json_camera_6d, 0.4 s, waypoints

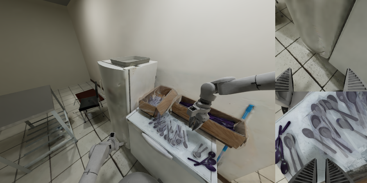R 421 280 595, -1 89 45, -24 -44 87, 20. L -209 516 765, -1 48 88, 100 0 0, 119. Base. Camera 663, 1 -85 -52
{"right": {"position": [0.421, 0.280, 0.595], "rotation": [-0.970, 0.097, -0.222, -0.242, -0.439, 0.865], "gripper": 0.020}, "left": {"position": [-0.209, 0.516, 0.765], "rotation": [0.002, -0.876, 0.481, 1.000, 0.005, 0.005], "gripper": 0.119}, "base": [0.000, 0.000, 0.000]}

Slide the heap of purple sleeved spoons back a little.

{"right": {"position": [0.475, 0.374, 0.564], "rotation": [-0.802, 0.173, -0.572, -0.593, -0.353, 0.724], "gripper": 0.021}, "left": {"position": [-0.209, 0.516, 0.765], "rotation": [0.002, -0.876, 0.481, 1.000, 0.005, 0.005], "gripper": 0.119}, "base": [0.000, 0.000, 0.000]}
